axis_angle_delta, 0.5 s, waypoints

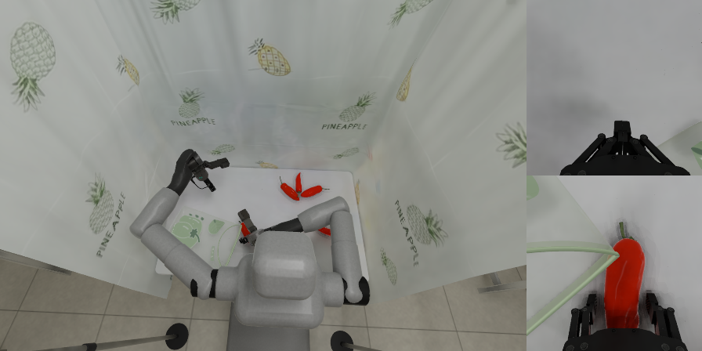R 268 127 18, 34 25 -91, 56 -83 -2, 60. L 480 317 92, 2 -19 -98, -80 -59 10, 0. Camera -104 46 1236, 51 2 -86, 4 -100 1

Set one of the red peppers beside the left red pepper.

right position: 0.0 0.2 -0.2; rotation: 0.86 -0.50 -0.14 0.3; gripper: 6.0
left position: 0.0 0.0 0.0; rotation: 0.95 -0.15 0.29 0.1
